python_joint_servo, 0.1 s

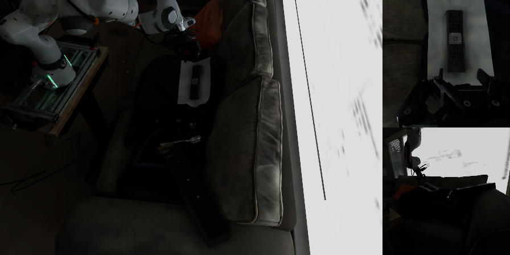R joints -21 53 52 -108 -90 129 -4, 629 258 236, 43 -15 -89, -90 2 -44, 72. Camera 905 -796 1269, -14 53 -84, 97 26 0
arm.servo_j([-0.359, 0.917, 0.915, -1.883, -1.568, 2.254, -0.063])
arm.gripper.move(0.072)

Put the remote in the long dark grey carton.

arm.servo_j([-0.326, 0.948, 0.891, -1.846, -1.587, 2.240, -0.061])
